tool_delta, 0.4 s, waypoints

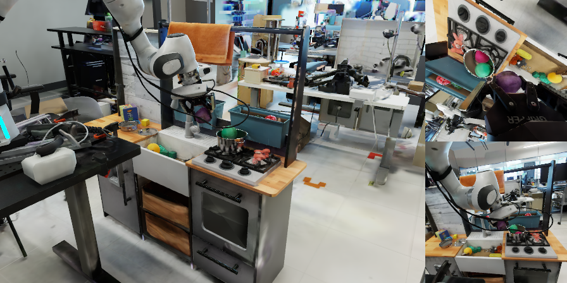R -38 442 1247, 26 95 18, -96 23 19, 64. Camera 764, 0 40 92, 100 0 0

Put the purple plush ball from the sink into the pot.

R531390510501500472460
